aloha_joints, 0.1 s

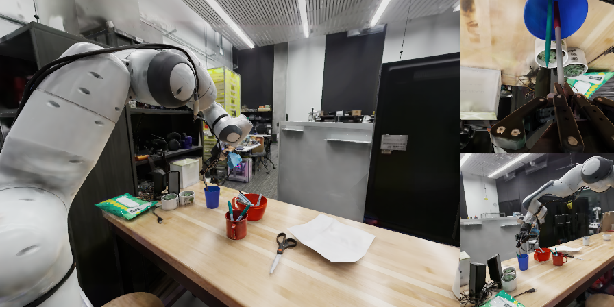R joints -16 28 24 -95 32 111 -113, 627 191 181, -16 64 -75, -97 -24 1, 7. Camera -35 -407 447, 82 54 -19, 55 -84 -1
[-0.282, 0.485, 0.412, -1.651, 0.556, 1.931, -1.974, 0.08]

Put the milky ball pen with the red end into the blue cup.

[-0.288, 0.493, 0.401, -1.685, 0.540, 1.964, -2.012, 0.00]
